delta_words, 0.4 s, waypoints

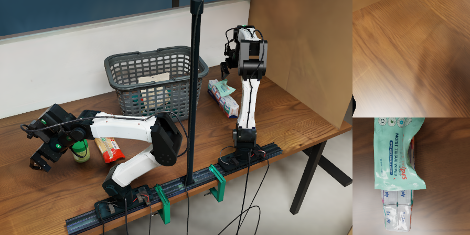R 276 754 1296, -7 97 24, 95 -1 30, 109. L -441 732 741, -74 65 18, 23 0 97, 109. Camera 949, 0 61 79, 100 0 0

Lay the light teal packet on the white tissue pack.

R left 2 up 1 near 1 tipaway 1 open 1 L away 1 tipaway 0 open 1
